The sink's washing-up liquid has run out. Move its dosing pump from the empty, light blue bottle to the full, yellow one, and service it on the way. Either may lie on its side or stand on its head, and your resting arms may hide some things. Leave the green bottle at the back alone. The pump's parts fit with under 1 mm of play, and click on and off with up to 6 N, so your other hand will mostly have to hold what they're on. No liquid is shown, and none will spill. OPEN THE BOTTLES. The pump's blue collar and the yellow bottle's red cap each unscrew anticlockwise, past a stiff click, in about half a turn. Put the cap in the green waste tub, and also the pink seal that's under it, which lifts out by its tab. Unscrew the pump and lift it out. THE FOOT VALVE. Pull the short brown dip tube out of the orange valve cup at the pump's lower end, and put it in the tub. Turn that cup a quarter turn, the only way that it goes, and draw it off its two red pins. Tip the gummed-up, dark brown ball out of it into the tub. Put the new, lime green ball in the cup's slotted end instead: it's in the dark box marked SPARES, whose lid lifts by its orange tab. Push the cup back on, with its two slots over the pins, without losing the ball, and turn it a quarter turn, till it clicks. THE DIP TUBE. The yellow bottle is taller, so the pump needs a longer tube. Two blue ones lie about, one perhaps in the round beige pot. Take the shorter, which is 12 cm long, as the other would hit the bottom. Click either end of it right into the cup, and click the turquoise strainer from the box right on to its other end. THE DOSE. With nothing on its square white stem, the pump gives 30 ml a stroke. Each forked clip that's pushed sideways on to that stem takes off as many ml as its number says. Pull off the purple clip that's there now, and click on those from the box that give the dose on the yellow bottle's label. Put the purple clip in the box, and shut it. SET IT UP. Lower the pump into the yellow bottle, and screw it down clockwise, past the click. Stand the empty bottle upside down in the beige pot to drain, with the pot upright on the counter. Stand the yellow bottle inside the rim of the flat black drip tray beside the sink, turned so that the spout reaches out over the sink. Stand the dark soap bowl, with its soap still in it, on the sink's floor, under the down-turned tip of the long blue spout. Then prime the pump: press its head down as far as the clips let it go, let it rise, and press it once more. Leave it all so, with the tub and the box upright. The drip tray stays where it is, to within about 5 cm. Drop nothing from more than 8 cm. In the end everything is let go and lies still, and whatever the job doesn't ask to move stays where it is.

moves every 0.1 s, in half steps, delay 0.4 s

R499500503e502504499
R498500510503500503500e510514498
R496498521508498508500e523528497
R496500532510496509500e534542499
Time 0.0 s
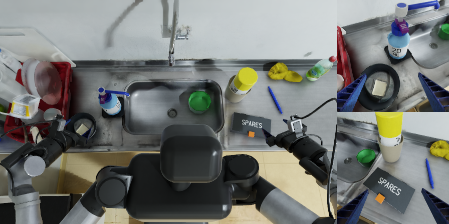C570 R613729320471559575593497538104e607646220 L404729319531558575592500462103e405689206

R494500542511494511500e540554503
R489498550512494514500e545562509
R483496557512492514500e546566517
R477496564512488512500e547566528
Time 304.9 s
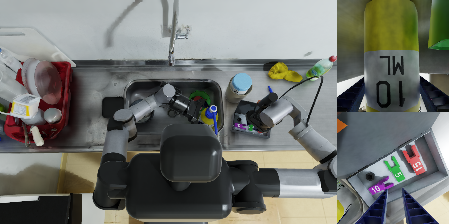C570 R602762325503599513577506436029e632680263 L557777338584545471533500594088e455723315

R534504488508468494500e499520451
R541500485508470492500e499516451
R545496483508474488500e496510450
R545494483506480489500e494506455
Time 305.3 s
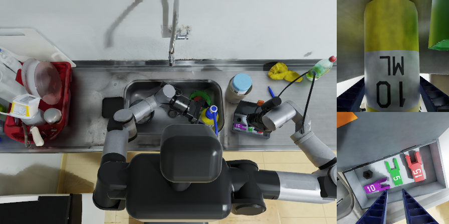C570 R605764324501598519590508456029e632684257 L557777338584545471533500594088e455723315

R537494485504484490500e494502466
R526496489501492493500e497500477
R508498494e499500492
hold
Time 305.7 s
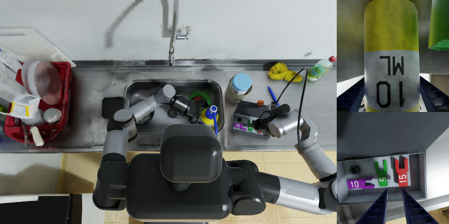C570 R613763321503597524597503476029e632687248 L557777338584545471533500594088e455723315

hold
hold
hold
R500512504e501500502
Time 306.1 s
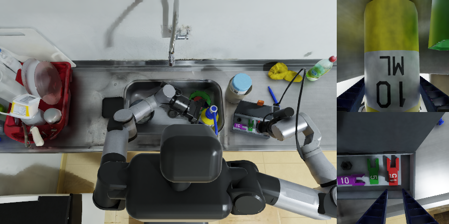C570 R616763320505597525598500479029e632687245 L557777338584545471533500594088e455723315

R498536512e502498514
R498554516e504494524
R499546509e504494520
R501522502e501496508
R500504500
hold
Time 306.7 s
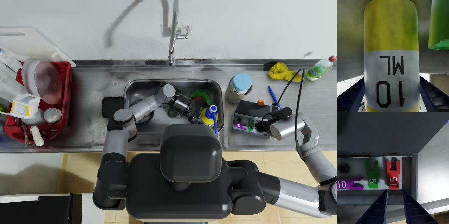C570 R616769322505597526598500479029e632687247 L557777338584545471533500594088e455723315

hold
hold
R501500502500502500470
R501500502500502500470
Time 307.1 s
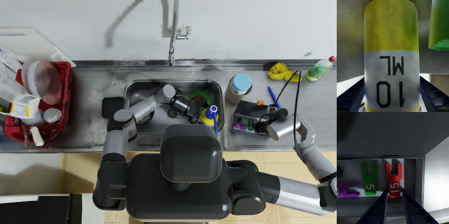C570 R616772322505597525598500479029e632686249 L557777338584545471533500594088e455723315

R500500500500500500481
R500500500500500500481
R500500500500500500481
hold
hold
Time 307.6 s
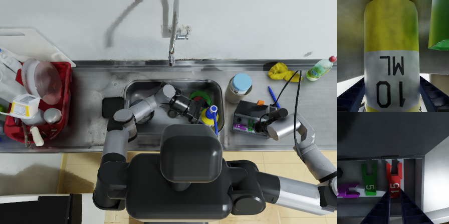C570 R616772322505597525598500478020e632686249 L557777338584545471533500594088e455723315

hold
hold
R501488502e500500496
R501458502e500496494
R499436503e498492490
R501444502e498492490
R500474500e500496494
R500494500
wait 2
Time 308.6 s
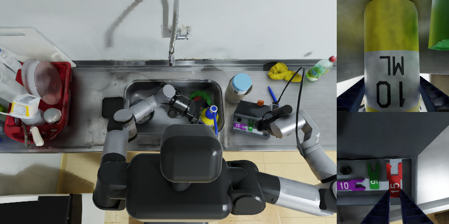C570 R617761323506597525598500479020e632685248 L557777338584545471533500594088e455723315

hold
R496500500500496500490e500504500
R482500503496482502490e502510510
R464500508493466503490e503516527
R453496513492454506490e503516538
R448490515491444504490e502514547
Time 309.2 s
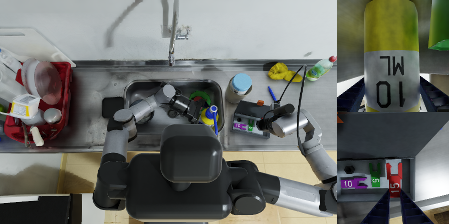C570 R616761323505597525598500480020e632686249 L557777338584545471533500594088e455723315

R450486515491440504490e500512552
R451482512493442503490e499508550
R461482510494448502490e497502545
R470482506494458502490e498498536
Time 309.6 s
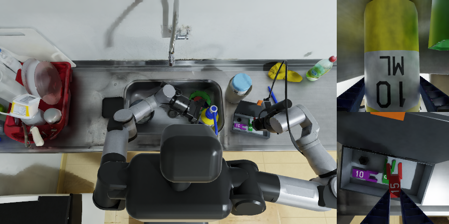C570 R607760324495598519599502513020e632688255 L557777338584545471533500594088e455723315

R484488504496476500490e497498523
R494496502499490498490e499498509
hold
hold
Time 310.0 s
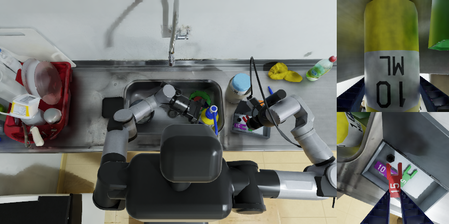C570 R599757326487599510587506549020e632689263 L557777338584545471533500594088e455723315

hold
hold
R497498503501496502490e499502503
R487498510502486504490e498506510
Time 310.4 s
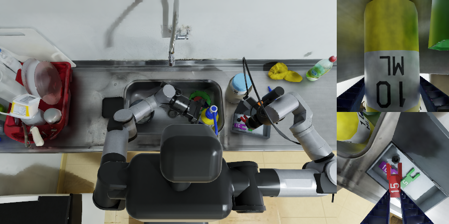C570 R598756326487599509585506553020e632689266 L557777338584545471533500594088e455723315

R470498517502472506490e497510523
R457496522503460507490e492512534
R449492528504450509490e490512543
R442490533506442508490e487510551
R439488534508438508490e485506556
R440484532509438505490e481500558
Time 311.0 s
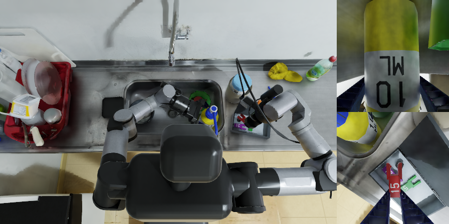C570 R593755329482598508572507569020e631690270 L557777338584545471533500594088e455723315

R443480530508440503490e480496556
R448480526507444501490e479492552
R459482521506452500490e482488544
R469486515504464500490e485488532
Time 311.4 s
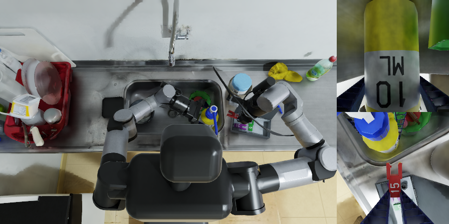C570 R581753336475597504534505594020e628691280 L557777338584545471533500594088e455723315

R482492508503480501490e491494519
R492498501500494500490e495498509
hold
hold
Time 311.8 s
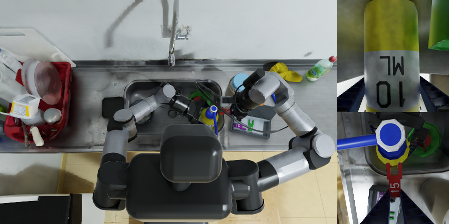C570 R573749341474597499498500600020e625690288 L557777338584545471533500594088e455723315

hold
hold
hold
hold
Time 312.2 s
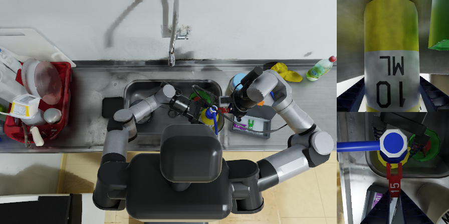C570 R572749341474597499496500600020e624689290 L557777338584545471533500594088e455723315

R492502501
R483502501500498500490
R481502501
R483502501
R487502501502498499490e498484505
R491502499e499480503
R494500500
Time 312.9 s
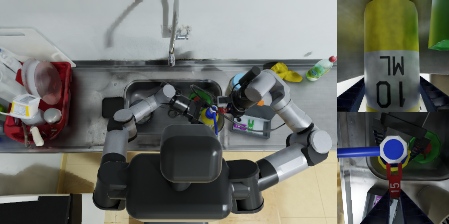C570 R569749341474597498495500600020e623690292 L557777338584545471533500594088e455723315

R491500499
R489500500
R491502499
R491500499
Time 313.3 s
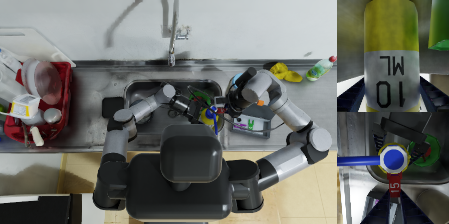C570 R567749341474597499495500600020e623688293 L557777338584545471533500594088e455723315

R487500501e498486505
R487500501e498484505
R496500500
R494500500
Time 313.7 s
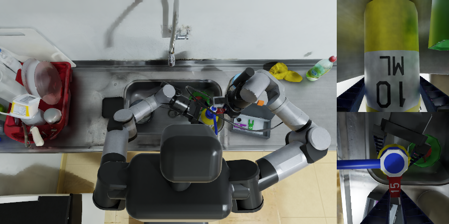C570 R566750341475597499495500600020e622688294 L557777338584545471533500594088e455723315

R494498500
R494500500
R496500502
R496500502
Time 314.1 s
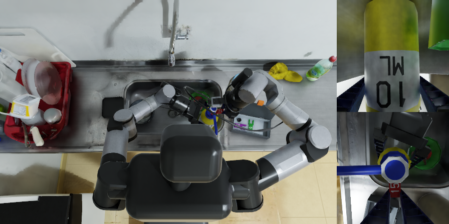C570 R564750341474597499495500600020e622687294 L557777338584545471533500594088e455723315

R494500502
R494500500e497488503
R494500500e497488503
R498500501
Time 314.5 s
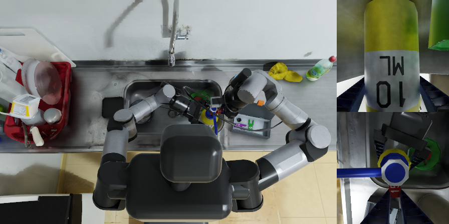C570 R563750341474597499494500600020e621687295 L557777338584545471533500594088e455723315

R496500502
R494500500
R494500500
R494500500
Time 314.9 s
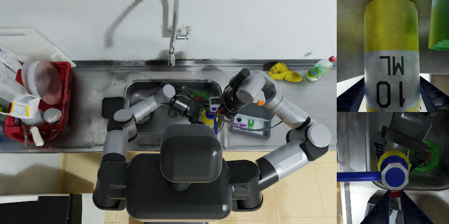C570 R562750341474597499494500600020e621686295 L557777338584545471533500594088e455723315

R494500500
R496500500
R496500500
R496500500
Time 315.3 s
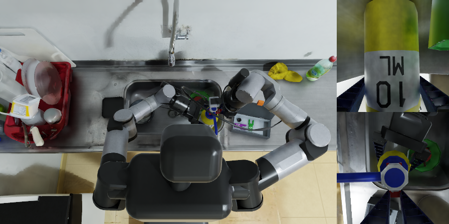C570 R562750341475597499495500600020e621686296 L557777338584545471533500594088e455723315

R496500500
R496500500
R496500500
R496500500
R496500500
R496500500
R496500500
R496500500
R496500500500500500514
R496500500500500500511
R497500499500498500508
R504500500
R504500500
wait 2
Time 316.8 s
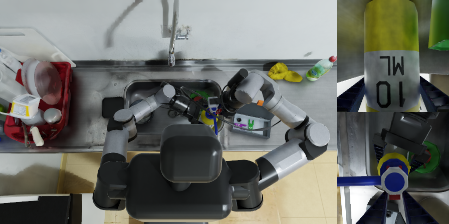C570 R561750341474597499494499600029e621686296 L557777338584545471533500594088e455723315

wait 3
R500488500500500496500e495496509
R503458501500500485500e481484527
R501434502501500478500e469474539
R500440504503500481500e473476533
R499472503503498492500e486488514
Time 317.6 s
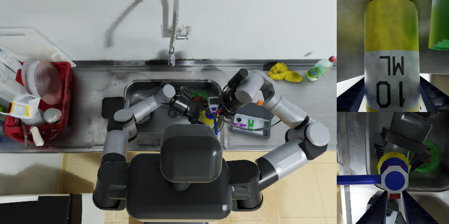C570 R561749341476597498494500600029e619685297 L557777338584545471533500594088e455723315

R500494500
hold
hold
hold
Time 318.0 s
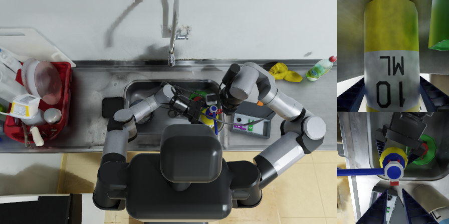C570 R562739341488599500494500600029e616682302 L557777338584545471533500594088e455723315

hold
R499502498500504500500e502504499
R505510496501512502500e506514493
R511520495502522504500e514526486
R518528492502534504500e520536474
R526532489504542505500e525542466
R533534486504548505500e527544456
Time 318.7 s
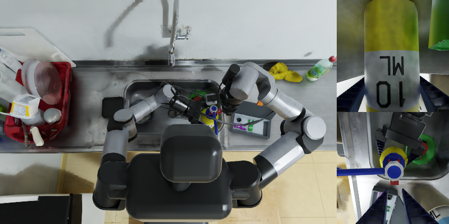C570 R562740341488599500497499600029e617684301 L557777338584545471533500594088e455723315

R539532484506552504500e529542449
R543528484506554504500e527538445
R545524483507552501500e524532444
R546520485507548501500e521524446
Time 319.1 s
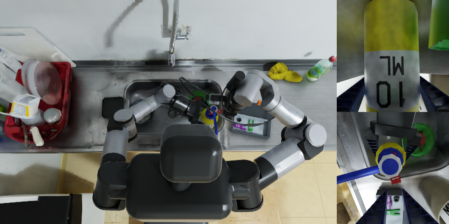C570 R568746339486599507527497596029e621691295 L557777338584545471533500594088e455723315

R541516483507540501500e519518451
R534510488506532500500e512512462
R520504491504518498500e507506480
R509502496500508500500e501502493
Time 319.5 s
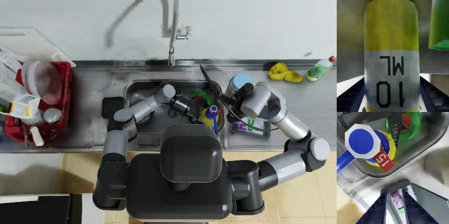C570 R577751336488598517561493579029e625697285 L557777338584545471533500594088e455723315

hold
hold
hold
hold
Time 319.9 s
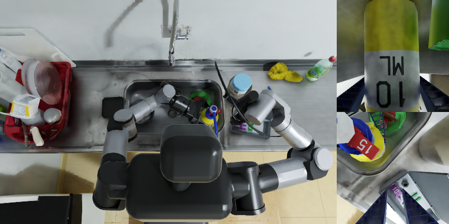C570 R581752334491597521572491569029e628699279 L557777338584545471533500594088e455723315

R502502499500504500500e501504497
R507508497502516504500e503512486
R512518493503530507500e505522470
R521526487505542511500e505530455
R529528481505550511500e505534439
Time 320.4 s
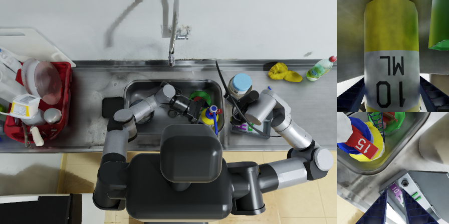C570 R582753334492597521573492568029e628700277 L557777338584545471533500594088e455723315

R541528474505558511500e504532431
R551526472506562510500e500526422
R560524466505564507500e499518420
R561518466504560505500e496510424
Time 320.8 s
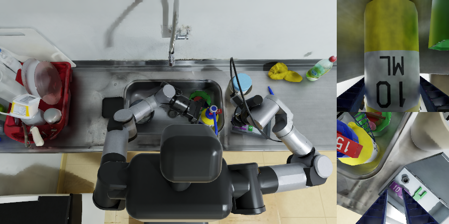C570 R586757332492596526590495543029e628705269 L557777338584545471533500594088e455723315

R558512467505550502500e495506431
R549508471504540500500e494502444
R529504481504524498500e496500465
R510500494502508499500e498500486
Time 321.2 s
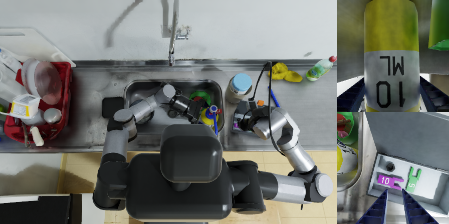C570 R598762325501595532600500498029e628709255 L557777338584545471533500594088e455723315

hold
hold
hold
hold
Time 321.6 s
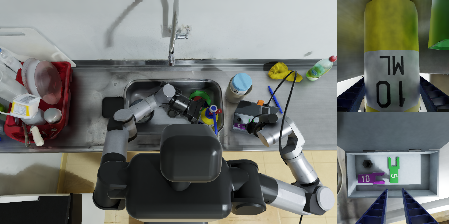C570 R605763321507594533598500480029e628709247 L557777338584545471533500594088e455723315

R501518508e498506501
R505552522500502500500e494516507
R502562521e495518509
R499536507e497510503
R498510501
hold
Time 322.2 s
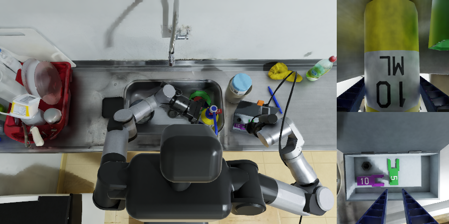C570 R605767324508594534598500479029e627710247 L557777338584545471533500594088e455723315

hold
hold
R500500500500500500471
R500500500500500500471
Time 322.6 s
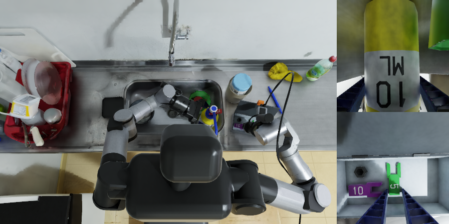C570 R605772325507594533598500479029e627712248 L557777338584545471533500594088e455723315

R500500500500500500481
R500500500500500500482
R500500500500500500482
hold
hold
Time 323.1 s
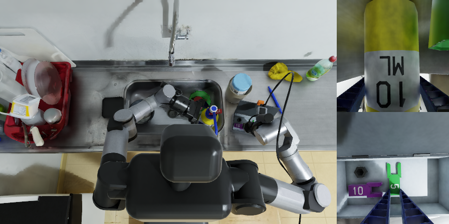C570 R605772325507594533598500479019e627711248 L557777338584545471533500594088e455723315

hold
hold
R500478500e503492503
R500438500e512474512
R502424506e513468516
R505456507e508482508
R503488503
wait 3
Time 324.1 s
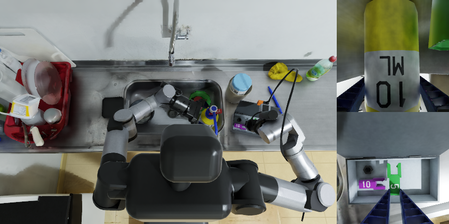C570 R605761325507594533598500479019e628708250 L557777338584545471533500594088e455723315

R496498500500496500490e501498502
R484494504496484502490e504494514
R472490510493468503490e506490530
R463482515491456504490e507484543
R455476517491446504490e506478552
R453468517491440504490e505470554
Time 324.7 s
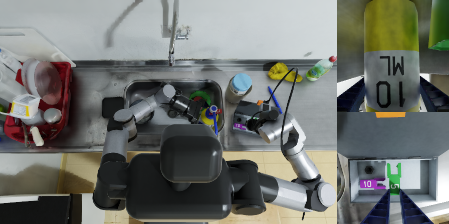C570 R603761325505594533599501484019e629707252 L557777338584545471533500594088e455723315

R455460512493440503490e505466554
R460456513495442504490e502464547
R463456509496448506490e502464540
R472458505498456505490e501468532
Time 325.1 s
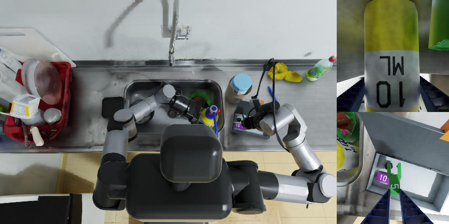C570 R594756328490596524597504524019e630702260 L557777338584545471533500594088e455723315

R480466504500466504490e499474522
R488478503499482503490e499484513
R496492502500494500490e500494506
hold
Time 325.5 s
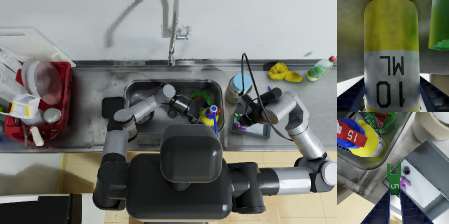C570 R586747329478596515580509559019e631696269 L557777338584545471533500594088e455723315

hold
hold
hold
R499500503500498500490e499500503
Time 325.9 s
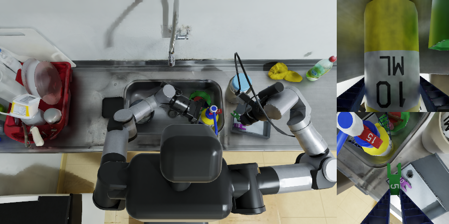C570 R584744329476596513575510566019e631693271 L557777338584545471533500594088e455723315

R493500505501490502490e499500507
R487502510502478504490e497500514
R478502516502470504490e494498522
R473502518503464503490e493496529
R472500521504458505490e492494532
R470500521504456505490e490492532
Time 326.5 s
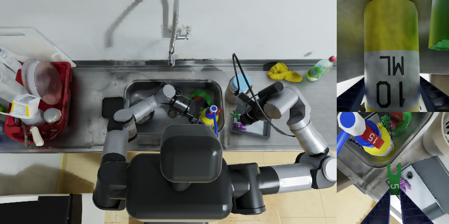C570 R583745330474596512569510572019e630693273 L557777338584545471533500594088e455723315

R471500523506454504490e491490534
R473500522508454503490e490490532
R477500523508456503490e489488531
R479498522507460501490e488486529
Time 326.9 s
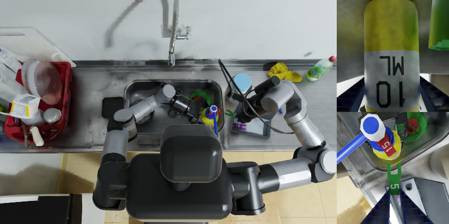C570 R578745334469595506543509590019e629692279 L557777338584545471533500594088e455723315

R483498520505466502490e489486526
R485498515505470502490e491488521
R490498513504478500490e494492516
R494498507503488501490e496496510
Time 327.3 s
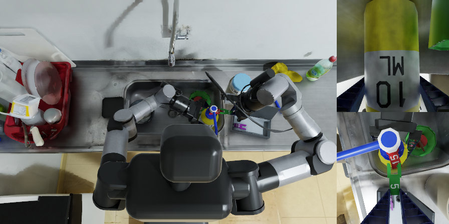C570 R573745339467594501511503599019e627690285 L557777338584545471533500594088e455723315

R496500502e498498505
hold
hold
hold
